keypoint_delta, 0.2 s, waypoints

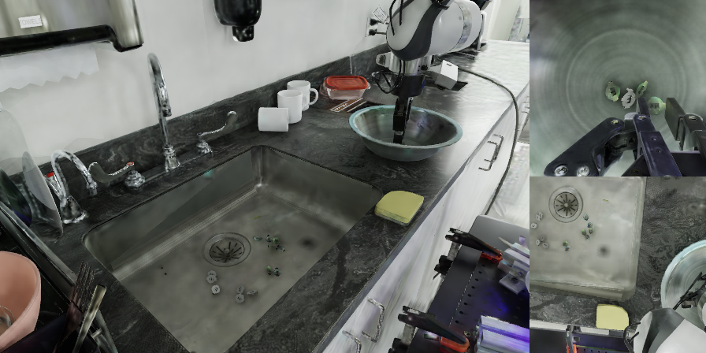R 333 378 803, 3 100 -2, -45 0 -89, 20. Camera 572, -2 52 86, 100 3 0

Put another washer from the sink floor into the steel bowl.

R501512510485499485503499521
